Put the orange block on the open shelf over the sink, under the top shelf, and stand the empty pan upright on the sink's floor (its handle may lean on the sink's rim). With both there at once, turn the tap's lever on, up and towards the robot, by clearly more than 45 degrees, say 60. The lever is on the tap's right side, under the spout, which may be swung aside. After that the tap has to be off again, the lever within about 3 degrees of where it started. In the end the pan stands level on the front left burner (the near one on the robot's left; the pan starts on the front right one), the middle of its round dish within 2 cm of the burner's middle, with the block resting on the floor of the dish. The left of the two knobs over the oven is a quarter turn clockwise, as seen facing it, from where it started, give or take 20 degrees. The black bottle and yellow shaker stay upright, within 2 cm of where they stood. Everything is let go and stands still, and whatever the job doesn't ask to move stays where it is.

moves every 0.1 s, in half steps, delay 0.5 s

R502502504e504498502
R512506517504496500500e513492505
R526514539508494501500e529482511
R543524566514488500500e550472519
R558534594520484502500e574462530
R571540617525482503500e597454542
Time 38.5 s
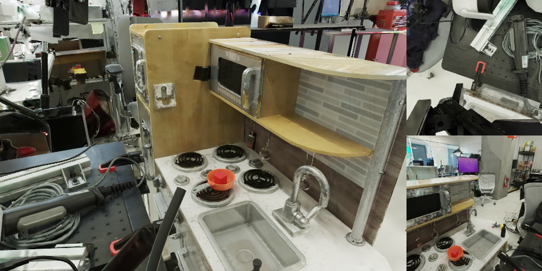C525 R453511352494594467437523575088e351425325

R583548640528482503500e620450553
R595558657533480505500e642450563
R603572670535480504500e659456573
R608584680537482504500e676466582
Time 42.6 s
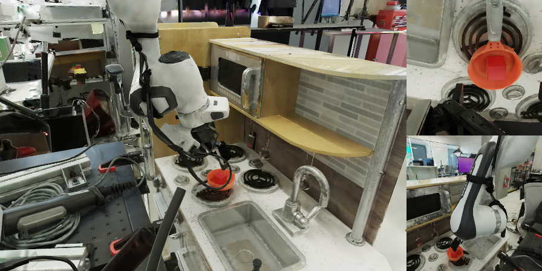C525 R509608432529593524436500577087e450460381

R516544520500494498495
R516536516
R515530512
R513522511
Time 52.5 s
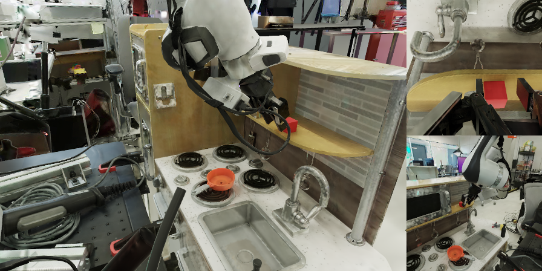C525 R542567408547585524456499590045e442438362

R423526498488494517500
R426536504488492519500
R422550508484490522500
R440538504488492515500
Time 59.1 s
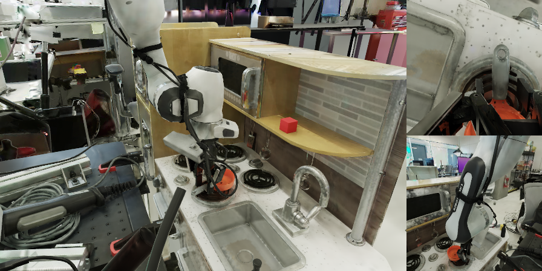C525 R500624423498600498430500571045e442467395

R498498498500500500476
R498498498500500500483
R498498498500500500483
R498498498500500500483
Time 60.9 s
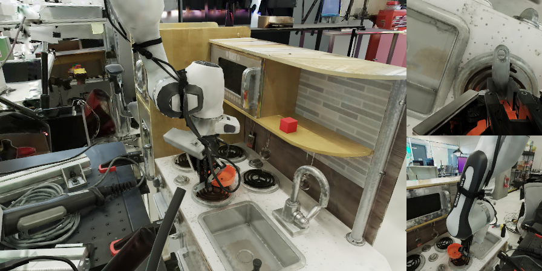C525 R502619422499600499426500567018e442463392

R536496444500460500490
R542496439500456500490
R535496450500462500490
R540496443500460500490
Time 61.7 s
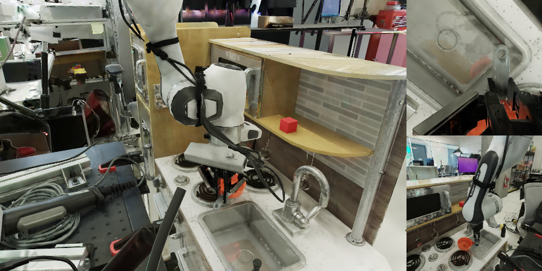C525 R514619399498600497406499533018e451461379

R543502453500462498490
R547514451500464500490
R549526452498462500490
R545556465498470498490
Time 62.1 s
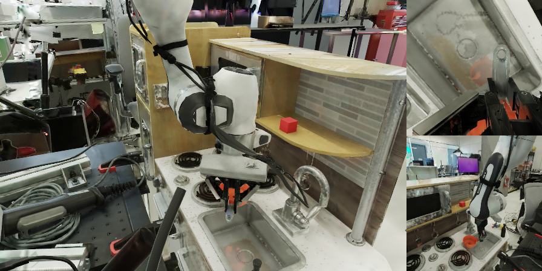C525 R518619391499600497401499517018e455461373

R538584476498478500490
R527578491498486498490
R525584503500490498490
R523582508500494498490
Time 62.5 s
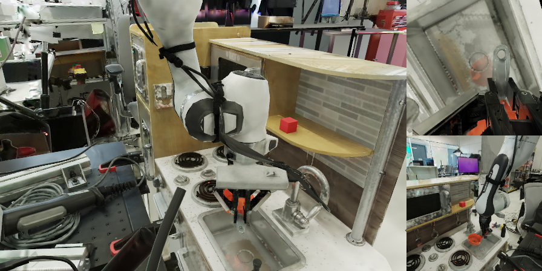C525 R523619382500600497400499498018e458463367

R523576510
R525560505
R525554503
R525548503
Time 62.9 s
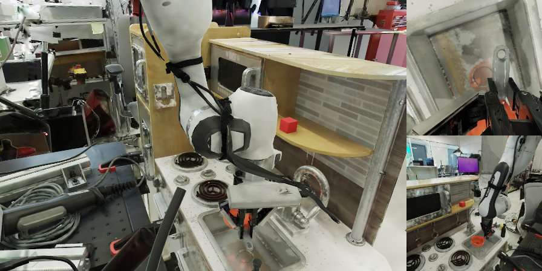C525 R524628378499600497401499490018e462469365

R525544503
R523540504
R521536504
R521534504
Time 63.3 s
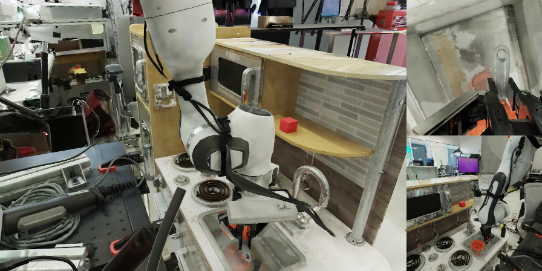C525 R524637379499600497401499489018e464476365

R521532504
R518532502
R518530502
R518526502
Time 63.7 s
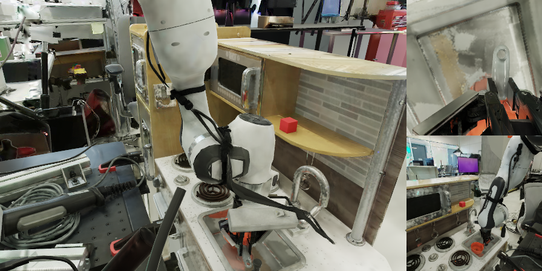C525 R525641379499600497401499489018e465480365

R518520502
R518516502
R516512502
R516512502
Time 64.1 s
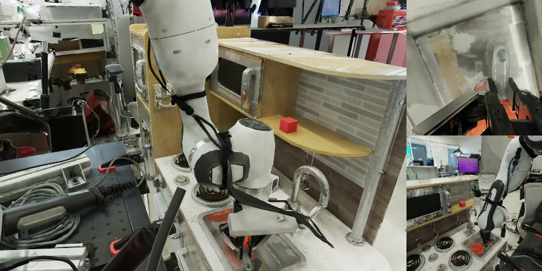C525 R525644379499600497401499489018e466483365

R516512502
R514512502
R508510501
R504506502
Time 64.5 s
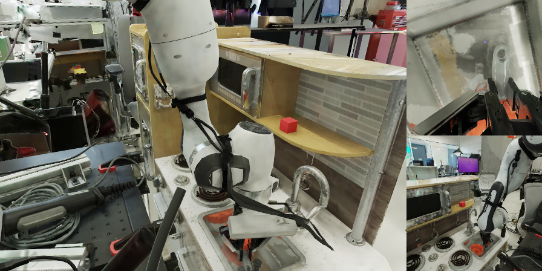C525 R525645379499600497401499489018e466484365

hold
hold
hold
R496502500
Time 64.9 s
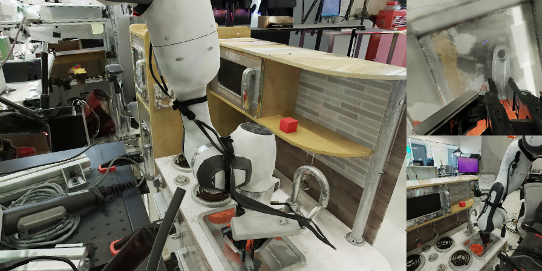C525 R527646379500600497401500487018e466486365

R496502500
R496500500
R496500500
R496500500
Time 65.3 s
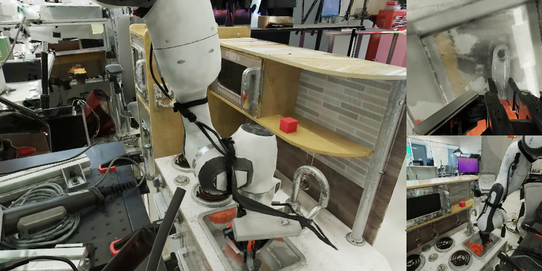C525 R528646379501600497401500488018e466486365

R496500500
R496500500
R496500500498500500524
R496500500498500500524
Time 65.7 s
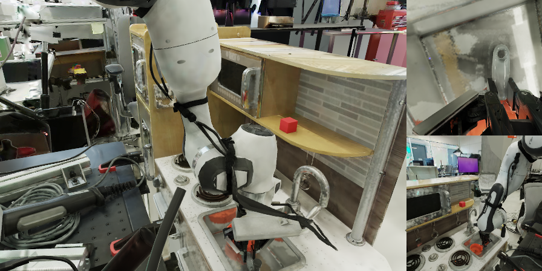C525 R528646379500600497401500488018e466486365

R496500500498500500524
R500498498500500500517
R504496496500500498508
R508494495
R508494495
R508494495
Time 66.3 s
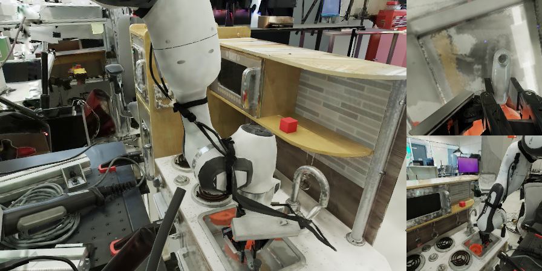C525 R527647380500600497401499488034e466487365

R506494495
R504496496
R502496498
R500496500
R498478500
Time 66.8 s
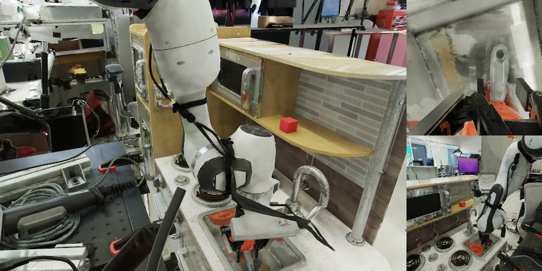C525 R527647380500600497401499488042e466487365

R496460500
R496426496504500502467
R493398493508500503467
R499382488525504505469
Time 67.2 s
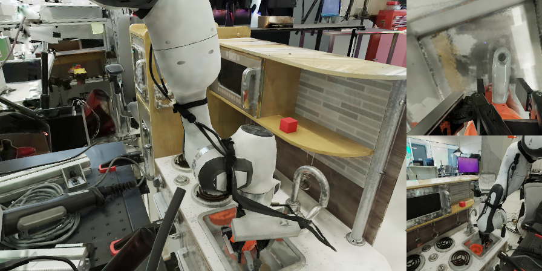C525 R527647379500600497401500488042e466486365

R500376486539504508479
R508382483549506509488
R518388478553508508500
R530402481553514506500
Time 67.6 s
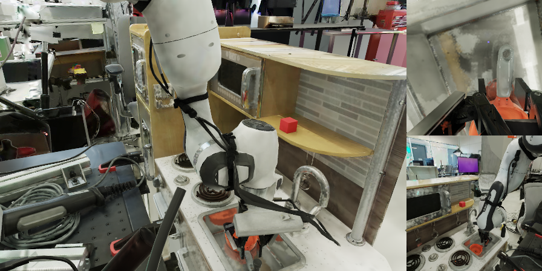C525 R530640379502600497401502489031e466482362

R541414490553518504500
R550428501548522501500
R561440506544526499500
R552460513534520498500
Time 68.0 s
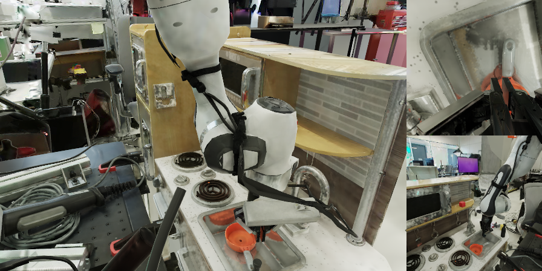C525 R535624377501599517400502494009e466471346

R562468515532522499500
R566476515532522497500
R564482515530520497500
R561484509528518497500
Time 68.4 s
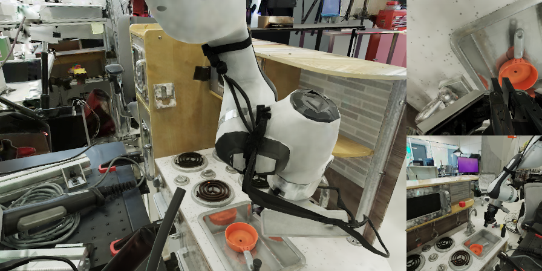C525 R543611372505592538400502508009e465468326

R555488508526516497500
R549490509522514498500
R541490512520512498500
R536492512518510498500
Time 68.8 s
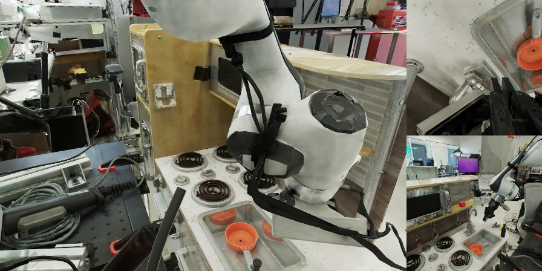C525 R553605371513586549402502522009e464470317

R528494515516506498500
R526496513514506499500
R523496512514504499500
R525494511514506499500
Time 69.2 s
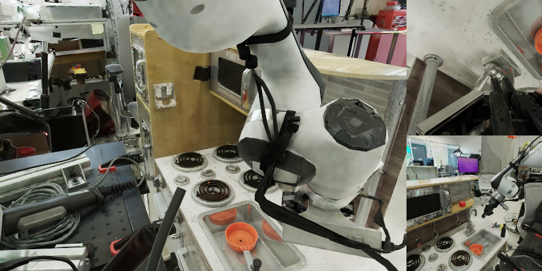C525 R559603370518583554405502530009e464473313

R525494509514506499500
R519496510512504499500
R513500513510502499500
R507502513510500499500
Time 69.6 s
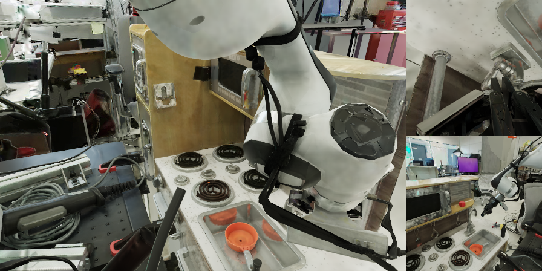C525 R562602370521580556406501534009e464475312

R506502515508498499500
R505500513508498499500
R507500511508498497500
R505500510506498497500
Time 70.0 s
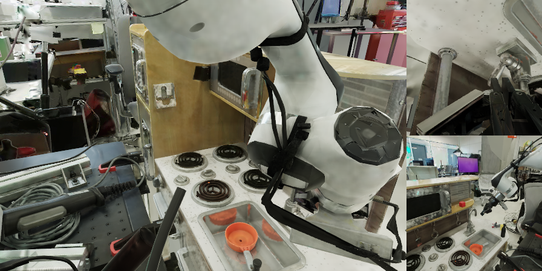C525 R564601369523579557407500537009e464476311

R505502506
R502502504
hold
hold
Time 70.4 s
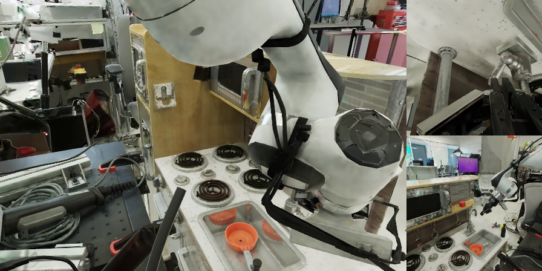C525 R564601370523578559407500536009e464477311

hold
hold
hold
R501500510
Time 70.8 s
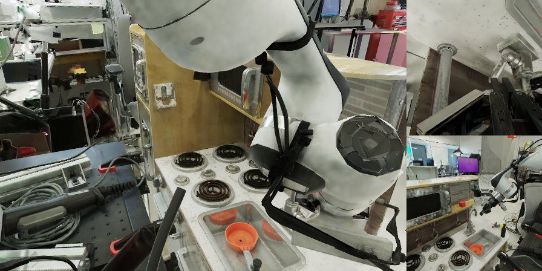C525 R565601371523576560407500536009e464478311

R507500523
R514500535502502500500
R523502542504504500500
R533504541506506499500
R538508538510508497500
R542508538512510497500
R540510540513512495500
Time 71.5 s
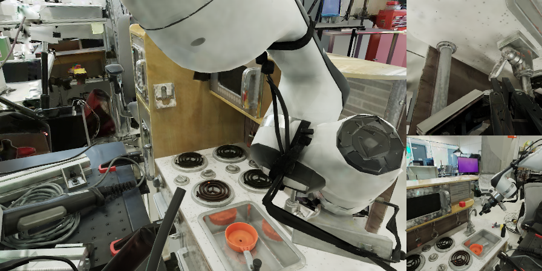C525 R565601373523576561406500535009e464479311

R537510546513510495500
R534510551513510493500
R527510549511508493500
R525510544509508493500
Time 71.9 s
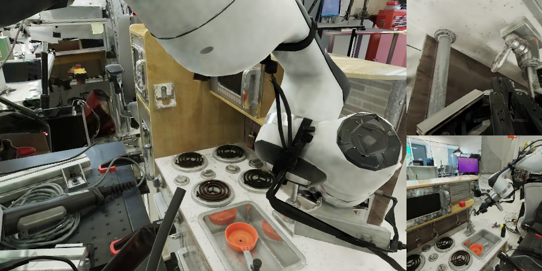C525 R569600379525573564407500537009e466482313

R519510526504508496500
R515508512502506496500
R513506505
R510504501
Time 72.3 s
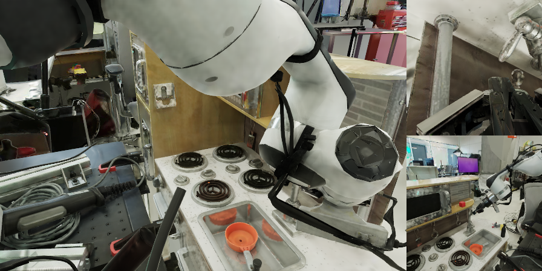C525 R573600385529567568408499540009e467488313

R502504486
R493506471
R485512469497510508524
R477518470500518516524
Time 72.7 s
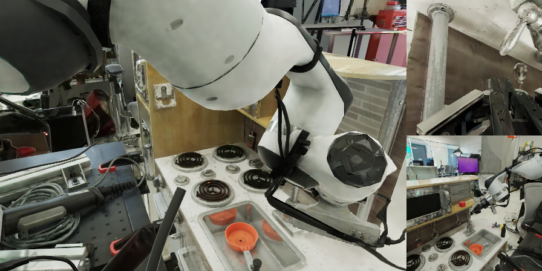C525 R575601389530565570409498541009e467491314

R470526485499526528522
R468534497498532536513
R466538506497536543505
R469536507495538545500
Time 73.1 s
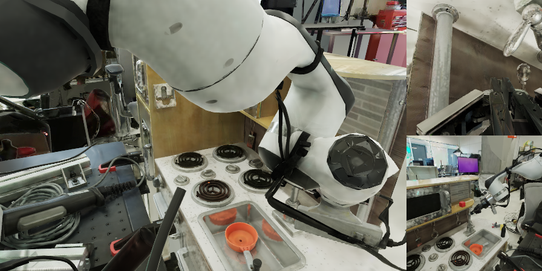C525 R576601386532565569410499543012e467492313

R473532507493536543500
R478530504492536541500
R488526503493528533500
R496526502492522523500
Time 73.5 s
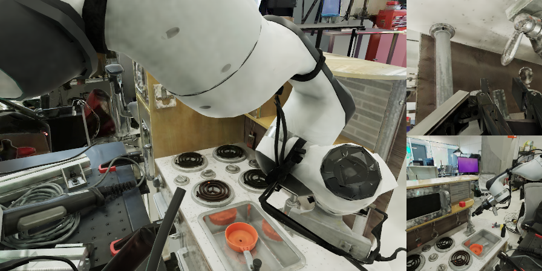C525 R573606386532566568418484554034e467491315

R502518498494514515500
R506516495493508509500
R508516497494506505500
R508520499494506505500
